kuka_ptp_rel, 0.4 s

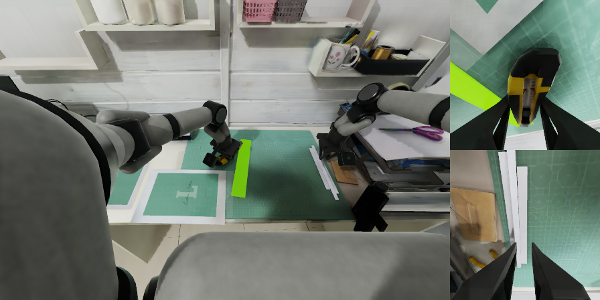R joints -58 48 -58 -67 -72 -68 -29, 495 -316 65, 1 0 -100, 5 100 0, 22. L joints -51 18 -59 -71 -118 -61 -6, 549 47 16, 20 -16 -97, 61 79 -1, 41. Torso joints 595. Base. Camera 63 61 547, 70 0 -72, 0 -100 0

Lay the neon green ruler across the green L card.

R: GRIP(21.8)
L: PTP_REL {A1 0.00, A2 -0.14, A3 0.00, A4 0.00, A5 -0.73, A6 0.05, A7 0.11}
L: GRIP(0.0)
